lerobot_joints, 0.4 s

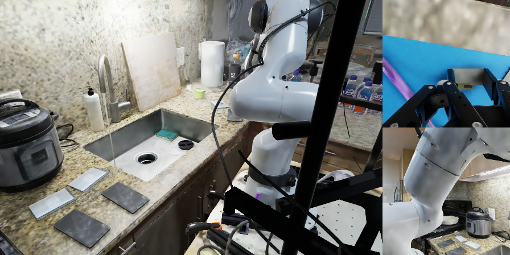R joints -76 42 -1 -95 0 137 10, 157 -662 16, -1 0 -100, 100 7 -1, 41. Camera -89 639 577, 42 -78 -47, -88 -48 0
{"j1.pos": -75.9, "j2.pos": 41.5, "j3.pos": -0.5, "j4.pos": -95.4, "j5.pos": 0.2, "j6.pos": 136.7, "j7.pos": 9.8, "grip.pos": 46}

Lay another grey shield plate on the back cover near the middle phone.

{"j1.pos": -73.2, "j2.pos": 31.2, "j3.pos": 2.6, "j4.pos": -109.1, "j5.pos": -1.9, "j6.pos": 140.2, "j7.pos": 5.0, "grip.pos": 30}
